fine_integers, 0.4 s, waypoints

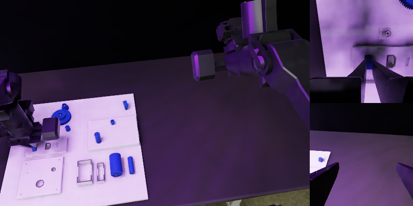R 349 -249 281, 78 2 -63, 2 -100 -1, 85. L 381 268 34, 10 0 -100, -5 -100 0, 6. Camera -121 13 706, 65 -14 -75, -21 -98 0
34906,-24891,28122,-28251,-213,-13455,8535,38076,26838,3354,31353,-837,1502,620

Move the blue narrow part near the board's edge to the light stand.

34906,-24901,28098,-28256,-203,-13451,8535,38081,26813,3536,31353,-837,1502,1916
